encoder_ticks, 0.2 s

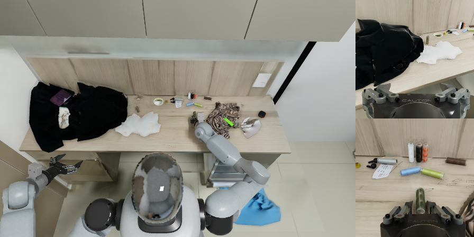R joints -13 48 -29 89 81 -27 39, 694 -192 10, 79 6 -61, 7 -100 0, 30. L joints 137 -50 -113 -122 -59 30 45, 298 460 200, 77 -28 -58, -35 -94 -1, 101. Camera -137 -37 1195, 56 -2 -83, -1 -100 2
1899,2599,1712,3056,2969,1745,2488,30,3608,1475,768,663,1382,2392,2559,101

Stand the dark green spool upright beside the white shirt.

1902,2599,1710,3054,2972,1748,2492,12,3608,1475,768,663,1382,2392,2559,101
